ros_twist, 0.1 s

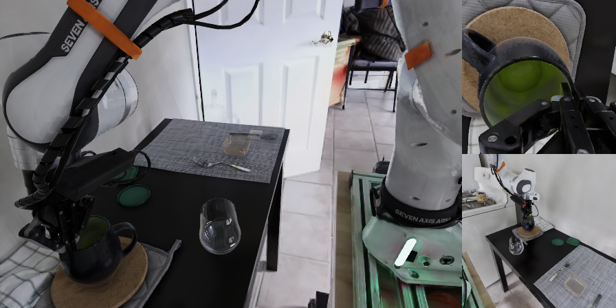R 560 263 129, -1 23 -97, -1 97 23, 8. Camera 171 507 542, 28 -79 -54, -95 -30 -5

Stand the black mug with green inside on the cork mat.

twist: {linear: {x: 0.004, y: 0.009, z: -0.031}, angular: {x: 0.00, y: 0.03, z: 0.00}}
gripper: {position: 0.000}
